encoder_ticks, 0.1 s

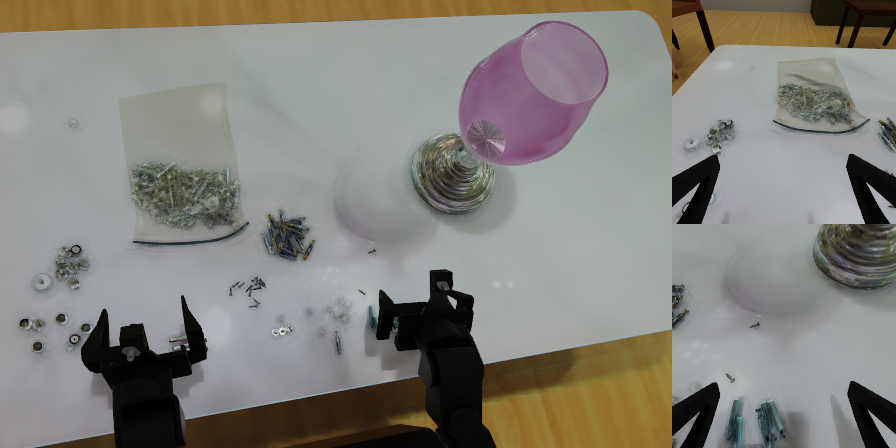R joints -2 5 18 -110 3 -23 66, 418 -166 72, 72 -6 -69, -8 -100 0, 99. L joints -2 -4 3 112 6 1 -42, 446 234 124, 93 1 -36, 2 -100 2, 99. Camera 306 137 920, 27 -22 -94, -18 -97 18
2021,2109,2257,793,2083,1784,2803,99,2027,1997,2079,3327,2111,2063,1570,99

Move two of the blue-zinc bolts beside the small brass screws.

1990,2106,2355,811,2120,1687,2906,99,2027,1997,2079,3327,2111,2063,1570,99
